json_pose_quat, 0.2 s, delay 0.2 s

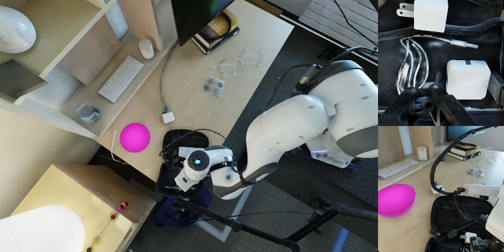R 426 465 29, -11 18 -98, -89 -47 1, 54. Camera 476 444 967, 11 -20 -97, -86 -52 1
{"arm": {"position": [0.426, 0.465, 0.029], "rotation": [0.051, -0.851, 0.515, 0.094], "gripper": 0.054}}

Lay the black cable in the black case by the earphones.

{"arm": {"position": [0.436, 0.446, 0.083], "rotation": [0.049, -0.835, 0.541, 0.090]}}
